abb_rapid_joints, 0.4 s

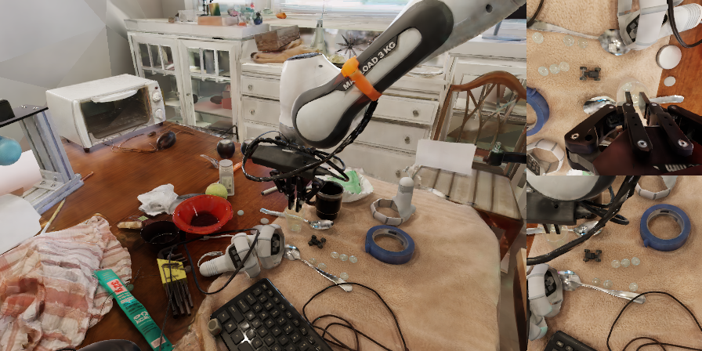R joints 5 26 -7 -113 3 139 86, 610 -16 86, -1 0 -100, 100 1 -1, 17. Camera 362 541 538, 45 -73 -52, -85 -52 0
MoveAbsJ [5.0,26.0,-6.9,-113.4,3.3,139.0,85.5], vmax, fine, tool0;
g_MoveTo 16.6;

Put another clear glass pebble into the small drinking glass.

MoveAbsJ [4.9,27.1,-6.8,-113.8,3.5,140.9,85.4], vmax, fine, tool0;
g_MoveTo 0.0;
